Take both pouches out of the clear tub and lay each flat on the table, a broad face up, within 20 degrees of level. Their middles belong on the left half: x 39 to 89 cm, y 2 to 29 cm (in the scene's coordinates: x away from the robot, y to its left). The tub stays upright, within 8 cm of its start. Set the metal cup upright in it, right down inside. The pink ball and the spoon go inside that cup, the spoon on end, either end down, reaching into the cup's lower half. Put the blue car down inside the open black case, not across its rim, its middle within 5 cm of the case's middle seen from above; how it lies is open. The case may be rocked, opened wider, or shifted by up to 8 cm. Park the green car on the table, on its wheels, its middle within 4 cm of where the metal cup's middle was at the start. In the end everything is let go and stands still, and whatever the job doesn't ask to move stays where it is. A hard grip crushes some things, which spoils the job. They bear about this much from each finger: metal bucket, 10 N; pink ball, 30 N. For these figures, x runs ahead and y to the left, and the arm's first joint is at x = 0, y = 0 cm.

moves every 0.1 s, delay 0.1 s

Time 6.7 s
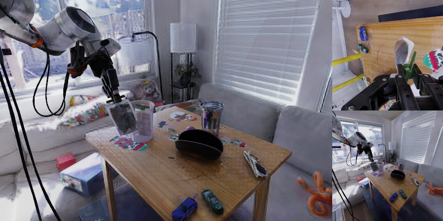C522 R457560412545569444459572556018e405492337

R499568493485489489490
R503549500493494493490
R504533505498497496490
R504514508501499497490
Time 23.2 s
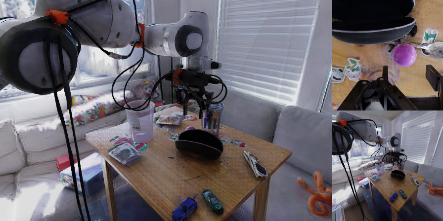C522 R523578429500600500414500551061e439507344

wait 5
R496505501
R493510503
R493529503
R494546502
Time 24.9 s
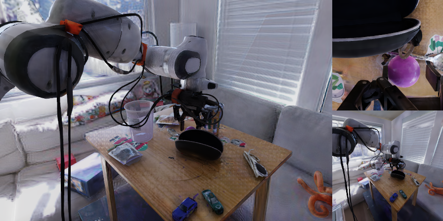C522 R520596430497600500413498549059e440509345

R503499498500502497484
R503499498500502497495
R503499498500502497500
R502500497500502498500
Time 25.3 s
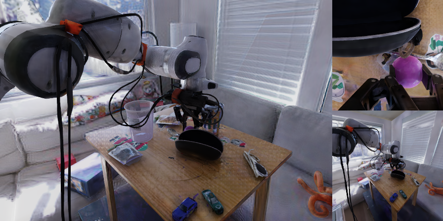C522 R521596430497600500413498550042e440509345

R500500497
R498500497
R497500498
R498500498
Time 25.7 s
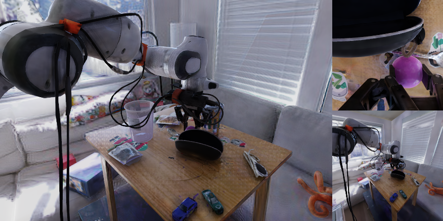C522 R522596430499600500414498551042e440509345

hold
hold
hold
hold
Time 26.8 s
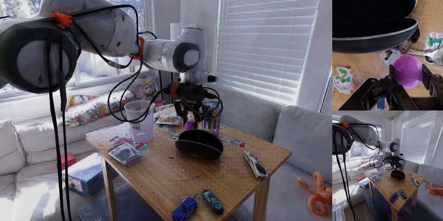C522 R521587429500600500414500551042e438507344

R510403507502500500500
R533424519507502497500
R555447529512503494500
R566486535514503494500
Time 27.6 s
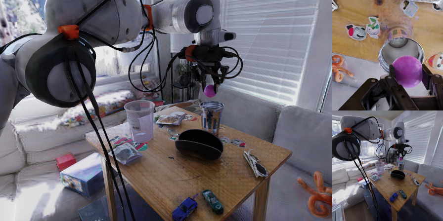C522 R541558438514598514418504556042e444515349

R508508508504499502500
R504499505504499502500
R503498504504499502500
R503499504504499503500
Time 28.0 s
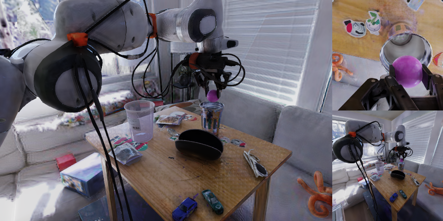C522 R544562440515598515418503557042e446517350

R502500503503499503500
R503500502502499502500
R502502502
R501503502
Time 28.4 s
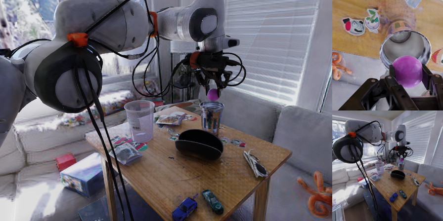C522 R544561440514597518418501557042e447517350

R500503502
R499502501
hold
R498499501
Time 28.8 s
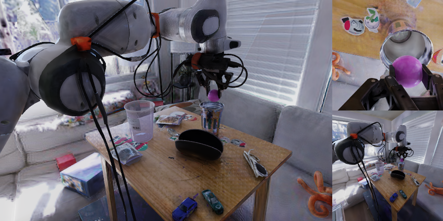C522 R545562441513598518417500556042e448519351

R499499500
hold
hold
hold
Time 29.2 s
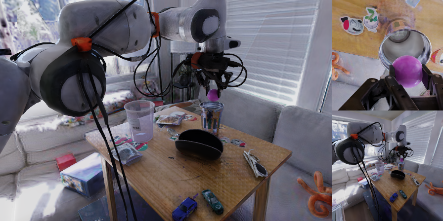C522 R544562441512598518417500556042e448519351

hold
R498505498
R496510497
R496529497
R497546498
R496552496
R494549494
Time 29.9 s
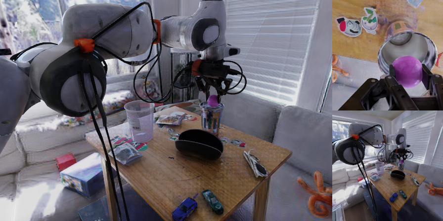C522 R545570442512598518417500556042e448519351

R492531492
R492514492
R492500492
R492496491
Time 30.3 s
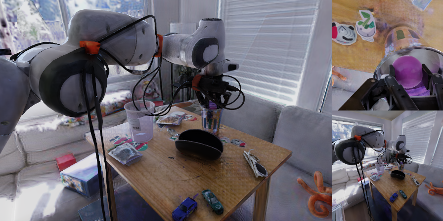C522 R545581442512598518417500556042e448519350

R493496492501500499507
R494497493501500499507
R494498494501500499505
R494499494
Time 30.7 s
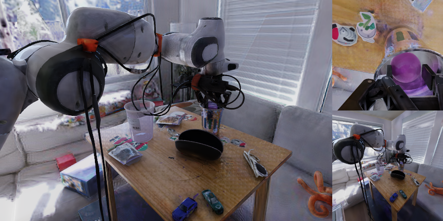C522 R545580442512598518417500556050e447518349

R494499495
R493501494
R492505493
R492510495
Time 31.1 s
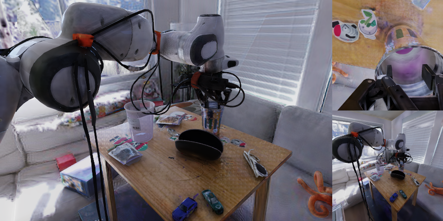C522 R545577441514597520417500556050e446516348

R495511497
R498509499
R500493500
R502477501
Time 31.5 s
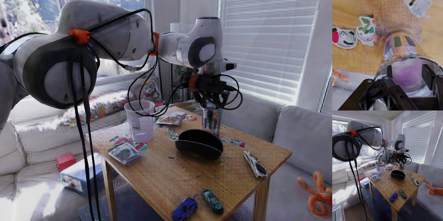C522 R543580440513597519417500556050e445514347

R502477501
R501481501
R501489501
R502495502
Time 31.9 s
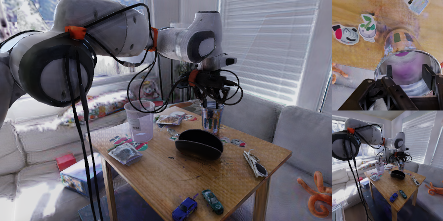C522 R543575440514597519417501556050e444513347

R502497502
R502497502
R504496503499500501507
R505496505500500500507
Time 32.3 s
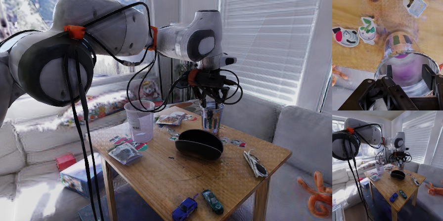C522 R542575439512598518417500556050e444513347

R506497506501500500505
R505498506
R503498504
R502498502
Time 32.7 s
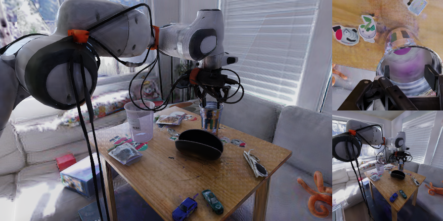C522 R543575440512598518417499556057e446515348

R500498501
hold
hold
hold
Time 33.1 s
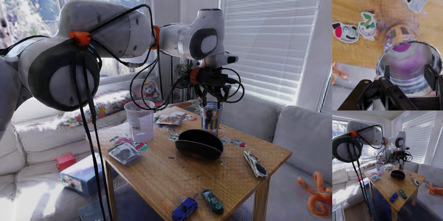C522 R543574441512598519417499556056e446515348

R499500498
R499500498
R499500498
R499500498
R499500498
R499500498
R499500498
R499500498
R499500498
R499500498
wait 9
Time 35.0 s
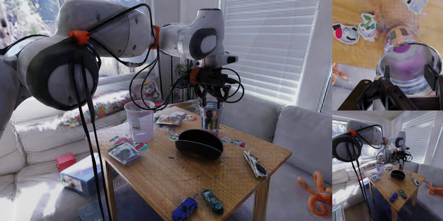C522 R543574440512598519417499556056e446515348

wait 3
R501503501
R501506501
R501509501
R502507502
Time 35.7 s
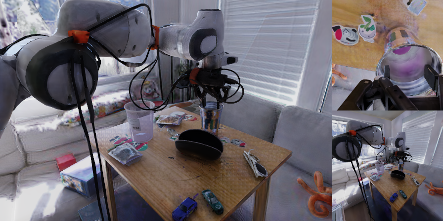C522 R543575440511598518417499556056e446515348

R502508502
R503508502
R503509502
R503510502
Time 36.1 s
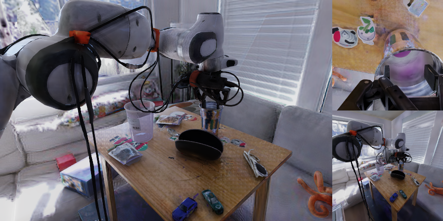C522 R543577440511598518417499556056e446515348

R502510502
R502510502
R502508501
R502510501
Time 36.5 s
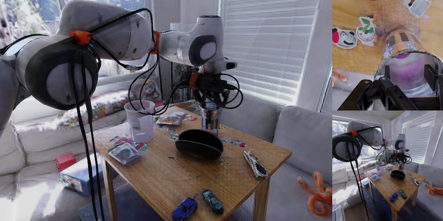C522 R543579440512598518417499556056e446515348

R502513501
R502515501
R500500500
hold
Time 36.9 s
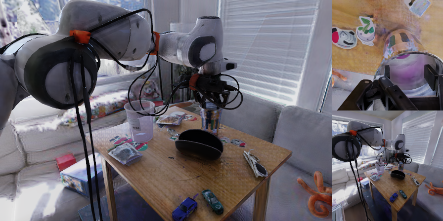C522 R543580440512598519417500556056e445514348

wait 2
R499483500
R498467500
R486443499
R475425499
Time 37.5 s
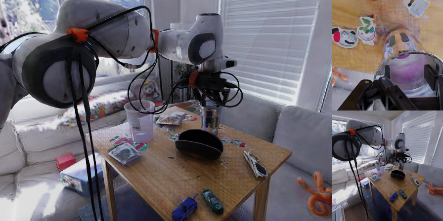C522 R542576439512598518417500556056e444513347

R452427499
R434436498
R419453496
R409467492
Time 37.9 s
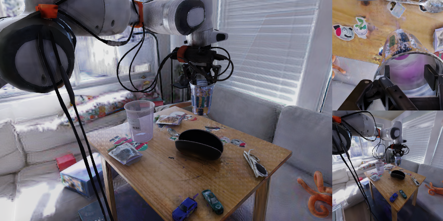C522 R530554439512597520416499555056e436505343

R405474487
R404477485
R405477484
R406476484
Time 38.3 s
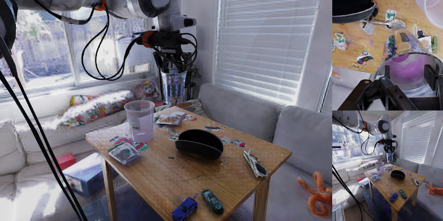C522 R503543438511597519416499554056e419494334

R415481485
R423486486
R449500490
R471512493
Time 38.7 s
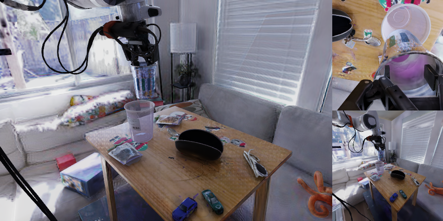C522 R477537435511597519416499554056e404489324

R490514498
R499510503
R502504507
R503499508
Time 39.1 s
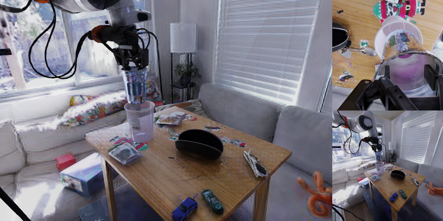C522 R472541432511598517416500555056e399488320

R503496508
R503496508
R502496507
R501497505
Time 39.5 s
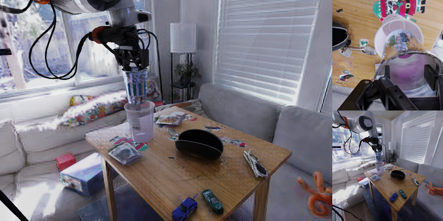C522 R472540433511598518417499555056e399488320

R500498504
R500498503
R501499502
R502499501
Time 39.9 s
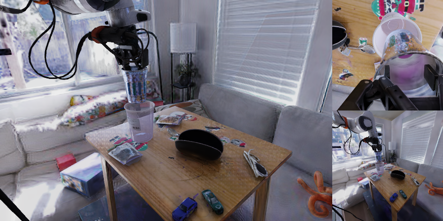C522 R472540433512597519417499556056e399488320

R503499501
R503499501
R502500501
hold
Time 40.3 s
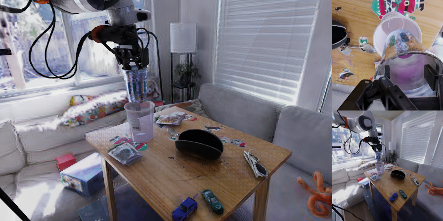C522 R472540434512597519417499556056e399488320

hold
hold
hold
hold
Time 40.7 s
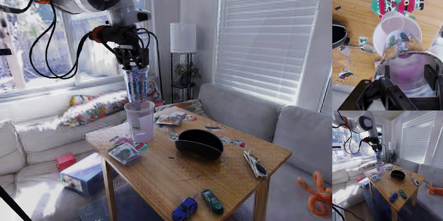C522 R472540434512597519417499556056e400488321

hold
hold
R500500498
R500500498
R500500498
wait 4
R500514499
R500528498
R500552498
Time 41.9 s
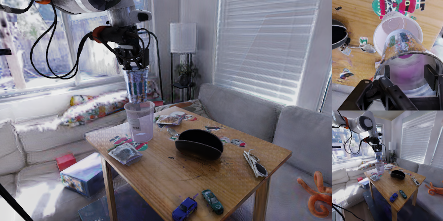C522 R472541434512598518417499556056e400488321

R500572499
R500577498
R499574497
R498563497
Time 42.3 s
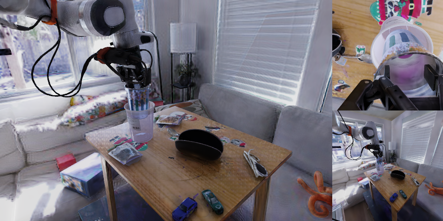C522 R473559434511598517417499556056e401488322

R498554497
R498540497
R498530497
R498518498
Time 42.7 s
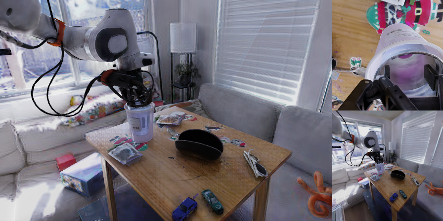C522 R473574434511598517417499556056e402488323

R499510498
R499505499502500498487
R499503499502500498487
R499503499502500498490
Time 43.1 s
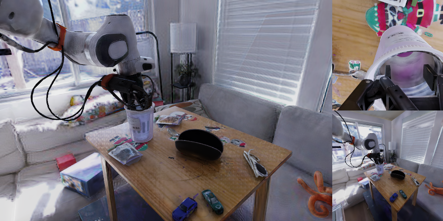C522 R473577433511598517417499556049e402488323

R498503498
R498503497
R500500500500500500500
R500500500
